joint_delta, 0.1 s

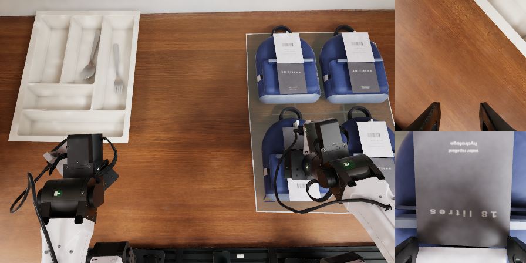R joints 16 74 45 -42 4 11, 263 -183 101, 32 2 -95, 7 -100 0, 73. L joints 5 52 49 -67 -16 -41, 185 313 169, 27 30 -91, 75 -66 1, 33. Camera 59 55 896, 32 3 -95, 5 -100 -2

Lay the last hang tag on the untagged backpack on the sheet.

R499501506502503500495 L500500500500500500499
